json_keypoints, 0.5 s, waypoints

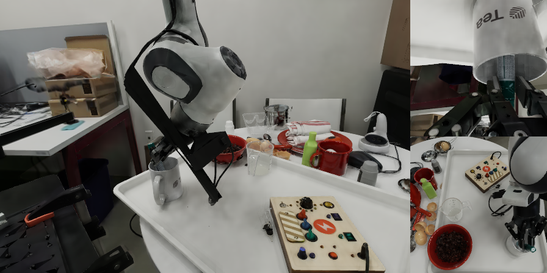R 413 147 112, -18 65 -73, -96 -27 0, 21. Camera 161 -367 399, 58 71 -38, 75 -65 -7
{"arm": {"points": [435.2, 68.2, 200.4, 433.1, 152.2, 112.2, 393.3, 141.2, 112.3]}}

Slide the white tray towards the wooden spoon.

{"arm": {"points": [438.2, 55.9, 216.8, 442.6, 141.1, 128.1, 390.0, 126.6, 128.4]}}
